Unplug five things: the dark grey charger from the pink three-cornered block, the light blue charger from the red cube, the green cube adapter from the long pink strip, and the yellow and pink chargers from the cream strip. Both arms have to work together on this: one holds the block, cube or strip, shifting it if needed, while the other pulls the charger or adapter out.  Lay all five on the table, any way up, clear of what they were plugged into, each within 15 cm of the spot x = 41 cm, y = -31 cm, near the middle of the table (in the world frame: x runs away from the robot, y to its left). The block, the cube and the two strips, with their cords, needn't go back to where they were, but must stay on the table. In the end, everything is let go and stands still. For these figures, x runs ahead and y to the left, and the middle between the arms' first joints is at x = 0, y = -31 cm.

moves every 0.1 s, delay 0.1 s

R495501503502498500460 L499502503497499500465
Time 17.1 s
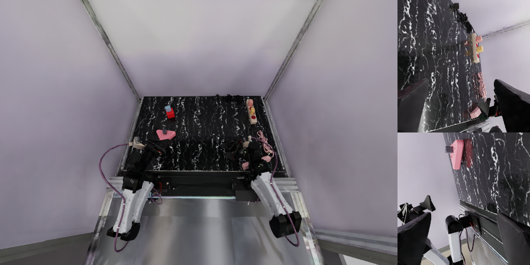C559 R538707339432538563531592478088 L450685343533515593550413496089

R490502506505496499460 L497504507494497500465
R481503512510492498460 L495508513488495500475
R472502516515488498474 L494509517484493500500
R465498522521486497479 L491508521481491500500
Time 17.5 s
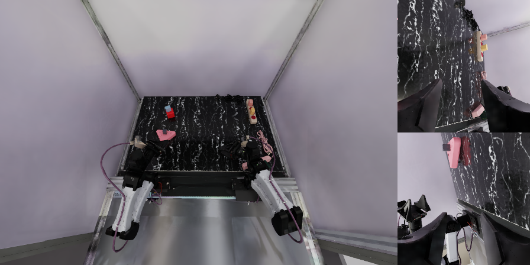C559 R535710340430539560533592478040 L450688345533523592551414504054

R462493526527484498491 L488508523480489500500
R459487529532483499500 L486509524479488500500
R458483530535482500500 L485510524478487500500
R456477531537481501500 L485510524478487500500
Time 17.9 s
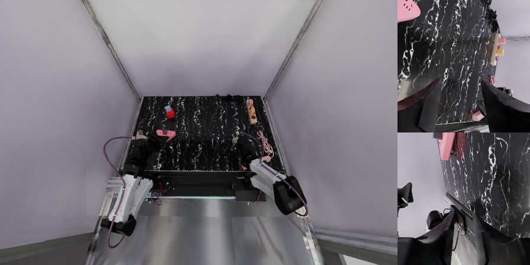C559 R525718346424540551541591491025 L448693352525545586551419528054

R454469532539480503500 L485510524478487500500
R451463534541479505500 L485510524478486500500
R450466531539478504500 L485511523478486500500
R450472527537477503500 L485511522478486501500
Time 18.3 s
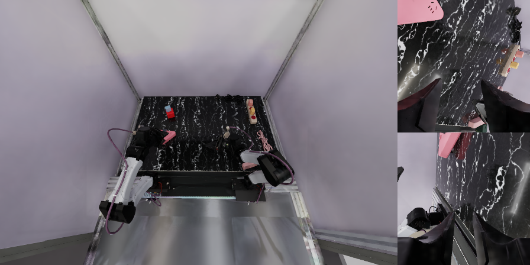C559 R514720355417532546544588517025 L446698360516565574548429552054

R451476525535477503500 L484511521478486501500
R452479523534477502500 L483511520477486501500
R453483521533477501500 L483512519476486501500
R453485520532476501500 L483512518476487501500
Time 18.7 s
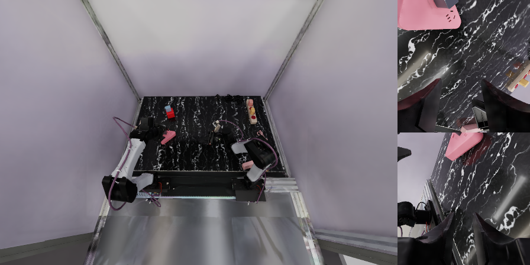C559 R501720364410524536539580545025 L443702368508582557542446573054

R453486519531476500500 L484514516475487502500
R453490518530476500500 L484516514475487502500
R454493516529476499500 L484516512474487502500
R455497515527477498500 L483516511474487502500
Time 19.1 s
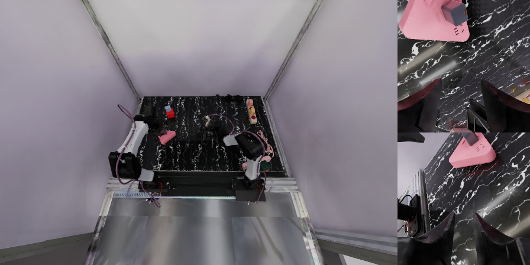C559 R488719372404518523529565570025 L441707376502593537535465587054

R456501514526477497500 L483516509473486502500
R456503513525477496500 L484516506473487503500
R456504512524477496500 L485516503473488503500
R458505510522478496500 L486515499475489503500
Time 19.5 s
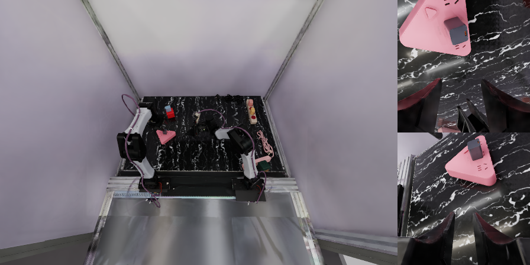C559 R475720380402518509517546587025 L438713385499599515526486596054

R461507508520479496500 L486513496477490503500
R473506501515483497500 L488507489482492503500
R476506499512485497500 L489505488485493502500
R479504497511486498500 L490504487487494502500
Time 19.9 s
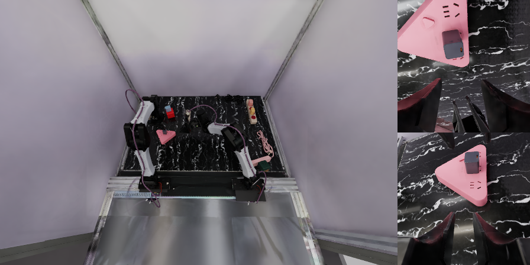C559 R465722386402521498505530595025 L437718389497600499520502598054

R478501499510487499500 L490503490488495502500
R479500497509488500500 L491505490489496502500
R482501494507489500500 L491504489490496502500
R483499494506490500500 L492502488491496502500
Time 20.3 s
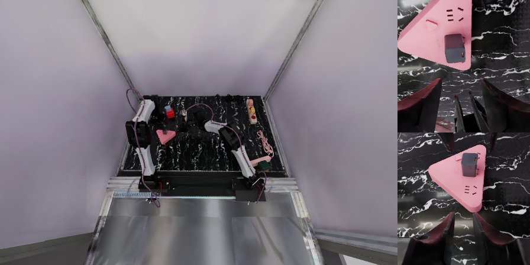C559 R460724388403524493498522598025 L436720389497600492518508598054

R484498493505491500500 L492501489492497502500
R487496493504492501500 L492500490493497502500
R487496492504493502500 L492500489494497502500
R487496492503493502500 L492499489494497502500
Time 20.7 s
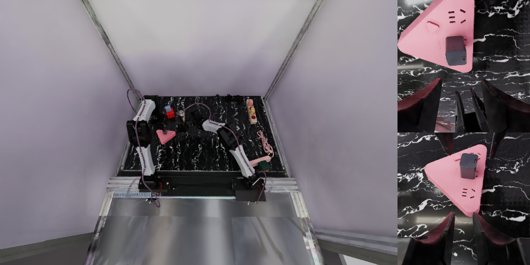C559 R457726389404526490495519598025 L436721389497599490517511598054

R485496493503493502500 L492498490494497502500
R487494493503494502500 L492498490494497502500
R489493492503494502500 L492498490495497502500
R492492492502495502500 L493498490495498502500
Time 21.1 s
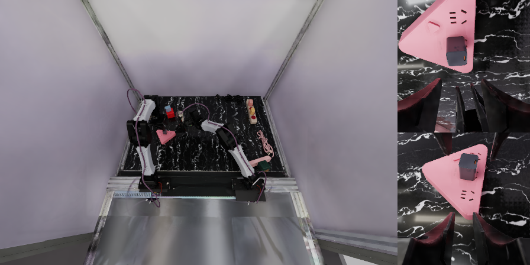C559 R455728389404527489493518598025 L436721388497599488516512598054

R492491493502495503500 L495498492496499502500
R492490494502495503500 L498498494
R492490494502495503500 L500499498
R493491494502496503500
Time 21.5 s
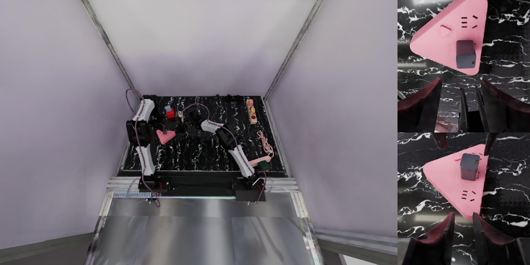C559 R455727388404527488492517598025 L434720386495599484514516598054

R495494494501496502500
R498498496 L501501502
hold
hold
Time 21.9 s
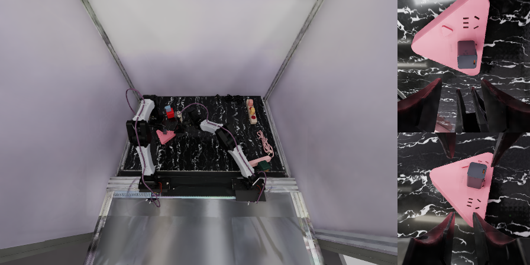C559 R453725387404525484488516598025 L434720386495599484514517598054

R502502502
R502502502
R502502502
R501501502
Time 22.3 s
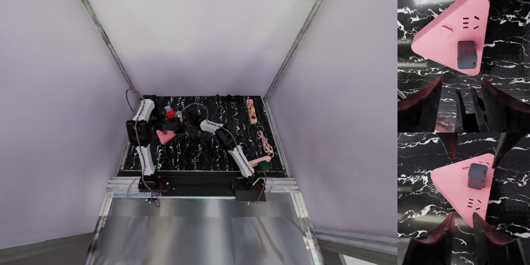C559 R453725386404525484487516598025 L434720386495599484514517598054

R501501502
R501500502
R501500502
R501500502
R501500502
hold
R491501501 L499506502501499500500
R482503501 L498513503
R476507502 L498520501
R475510498 L498526497
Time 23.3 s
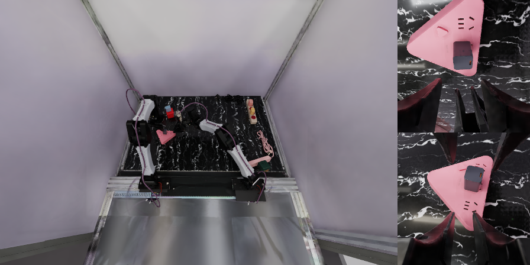C559 R451725388404524484487514598025 L434721387495599486514515598054

R476512494498501498500 L498526495
R484509494498502498500 L498518497
R488508497498502498500 L498515498
R492507500499503498500 L498514497
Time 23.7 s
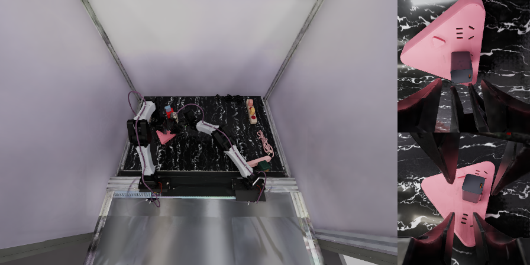C559 R445728387405524482486514598025 L434727387495599486514515598054

R492507502499503499500 L498516494
R492510500499503498500 L498515493
R493511499 L498514494
R493510498 L497513494
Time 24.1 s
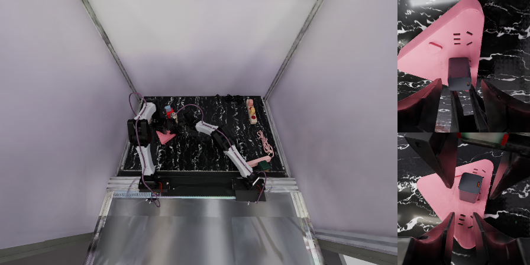C559 R444731388405525483487515598025 L434730387495599486514515598054

R494507497 L497512494
R494505498 L498509494
R494504498 L498507495
R494504498 L497505495
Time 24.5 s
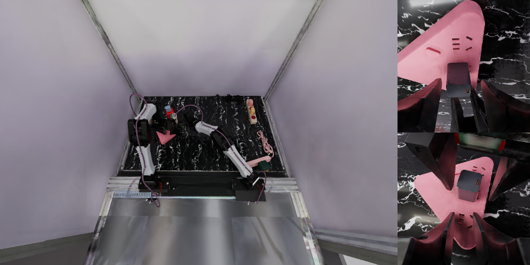C559 R443732388405525483487515598025 L434732387495599486514514598054

R494505498 L497505494
R495505498 L498505493497498500500
R495504498 L498505493497498500500
R497505497 L498504494
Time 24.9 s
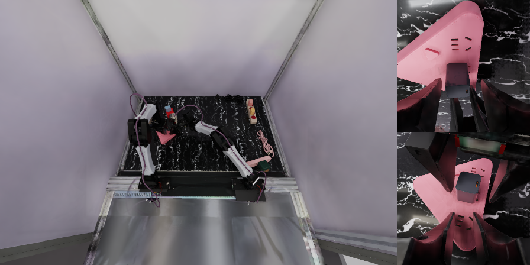C559 R443732388404525484488514598025 L434732387495599486514514598054

R499505498 L498503495
R500505498 L498501497
R501505499 L498501498
R501505498
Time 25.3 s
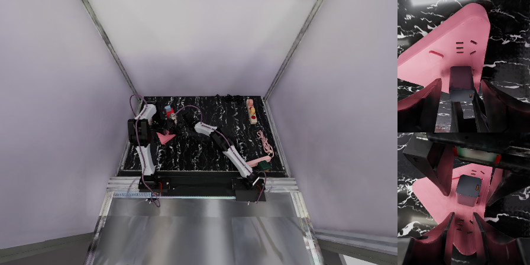C559 R442732388404525485489514598025 L433733386495599485513516598054

R502504499
R501504499
R501504499
R501504499
R501504499
R501504499
R501504499
R501504499
R501504499
R501504499
R501504499
R501504499
R501503499
R503511497497500498500 L500499500500499499460
R505518495495500496500 L500499500500498499460
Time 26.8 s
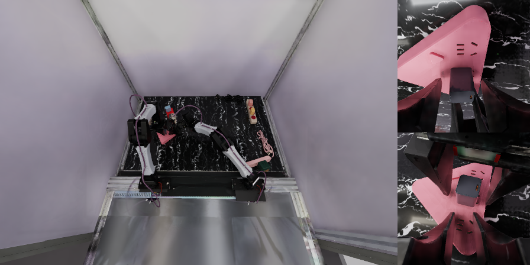C559 R442732388404525485489514598025 L433733386495599484512516598048

R507525494494500494500 L500499500500498499460
R509532492492500492500 L501499500500498500473
R511539491491501491500 L501499500500498500473
R513545489489501489500 L501499500500499500473
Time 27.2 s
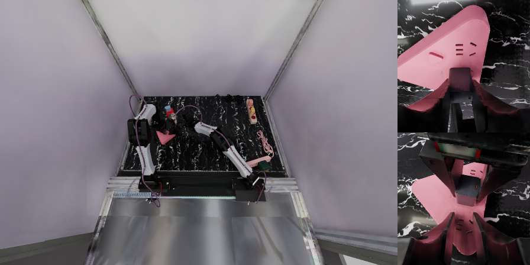C559 R442732388404525485489515598025 L433733386495599484511516598028

R514551488488501488500 L501494500
R516558487487501486500 L501488501
R516558486487501486500 L501481501
R516557487487501486500 L501474502
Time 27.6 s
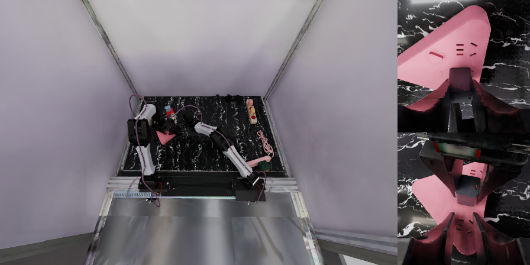C559 R442732388404524485488515598025 L433733386495599484510517598028

R516557486487501486500 L501467503
R516557487487502485500 L501461504
R517558487487502485500 L501459504504501499490
R517559487487502485500 L501462503504501499490
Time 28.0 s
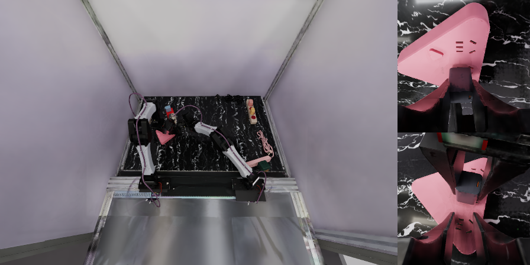C559 R441732388404523484487515598025 L433729386495598481510519598028

R514545490490502488500 L501474499
R511534492492502490500 L501480499
R509527494494501492500 L501482502504501499490
R509527494494501492500 L501484504505501499490
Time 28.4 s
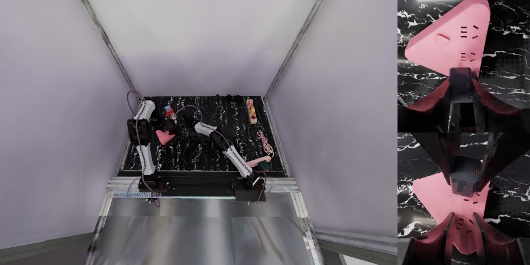C559 R441732388404524484487515598025 L433725386495598480510521597028

R508521495495501494500 L501484505505501500490
R506516496496501495500 L500484505506501500490
R506512497497501495500 L500485505505501500490
R505509498498501496500 L500488503504501500490
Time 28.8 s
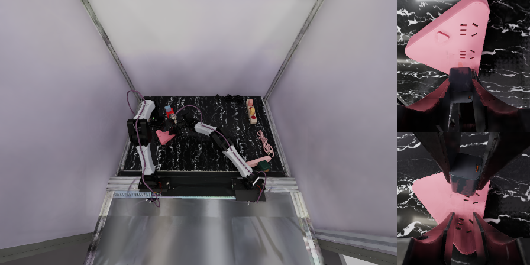C559 R441732388404524484487515598025 L433724386496598481510519598028

R504506499498501497500 L500492502503501500490
R503504499499501497500 L500497500
R503501500500501498500
R502499500 L500503499
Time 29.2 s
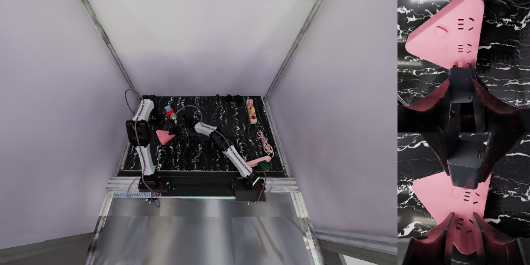C559 R441732388404524484487515598025 L433721387496599485510516598028

R502498501 L500503499
R502498500 L500503499
R502498500 L500503499
R502498500 L500503499
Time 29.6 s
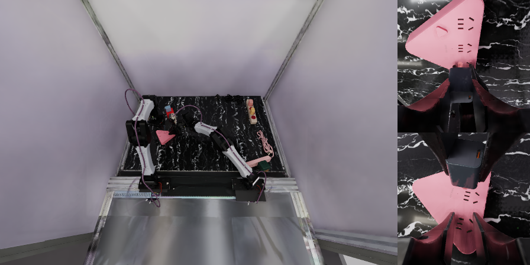C559 R442732388404524484487516598025 L433721387496599485510516598028

R502498500 L500503499
R502498500 L500503499
R502498500 L500503500
R502498500 L500502500
R502498500
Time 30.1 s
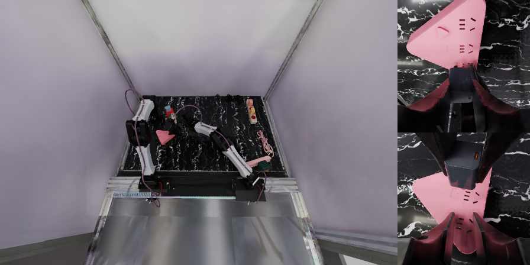C559 R442732388404525484487516598025 L433721387496599484511516598028

R502498501
R502498500
R502498500
R502498500
R502498500
R502498500
R502498500
R502498500
R510492502501501500540 L503499502501502501490
R517486503501501500540 L506497503503505502490
R531481505500502499540 L510497505506508504490
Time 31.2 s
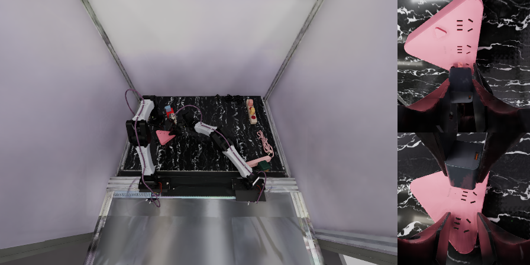C559 R442732388404525484488516598049 L433721387496599485511516598028

R540474507501504500524 L513497507508511506490
R540470509502504501520 L514496506509512507490
R543465514505507504509 L513495509510513507490
R541452521509510507500 L511495510511513508490
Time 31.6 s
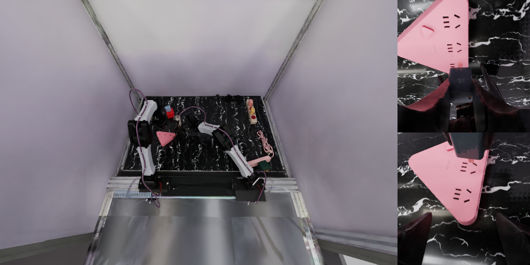C559 R453737385407532485493524597086 L437722387491599489519512597028

R544447523511512508500 L511496511512513508490
R532447525512511509500 L508497510510511507490
R531447527514512510500 L509496511511511507490
R532447527514513510500 L509496513512512507490
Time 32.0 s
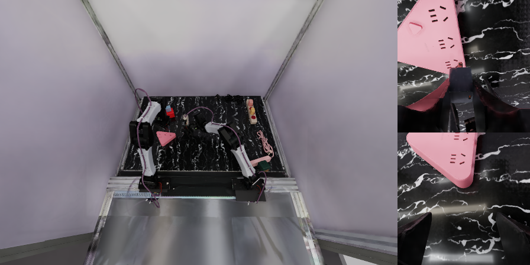C559 R467737387407536493503526596086 L441723389486599498530506595028

R539448526514515509500 L511497513513513508490
R529445525515512510500 L509495512511511507490
R531445529515513509500 L510495514512511507490
R533447529516514509500 L510496515512511507490
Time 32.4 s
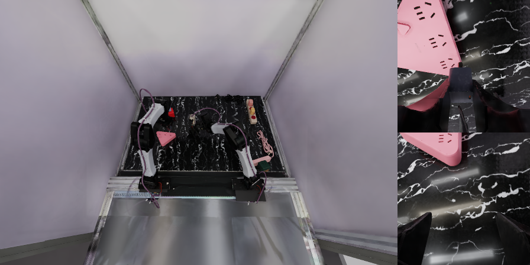C559 R478736388408538504515525596086 L444723389481598506540502592028

R540451526515516508500 L512497514513513508490
R532451525514513508500 L509495514512511507490
R533450527515514508500 L511494515513511507490
R534450528516514508500 L511493516513511507490
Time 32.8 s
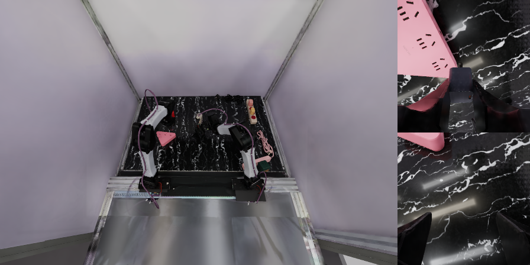C559 R490735391410540516527524593086 L447725391478596515550498587028

R542453525515516507500 L512495516514513508490
R533453525515513507500 L510494515512510507490
R534452528516514507500 L511494516513511507490
R535453527516514507500 L512493518514511507490
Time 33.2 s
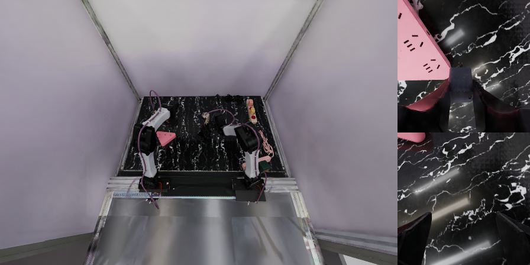C559 R502734393414542528539522589086 L451726392475594524559495580028

R542456525515516506500 L513494518515513508490
R534456523515513506500 L511492517514511506490
R536454526516514506500 L512491518514511506490
R538455526516514505500 L512490519515511506490
